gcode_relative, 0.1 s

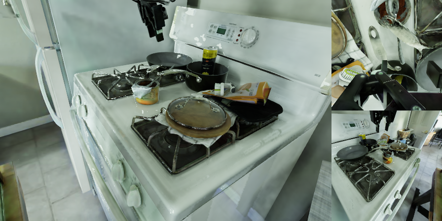R 603 168 218, 26 -6 -96, 22 98 0, 62. Camera 230 -361 348, 53 66 -53, 79 -61 4

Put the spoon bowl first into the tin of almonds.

G4 P0
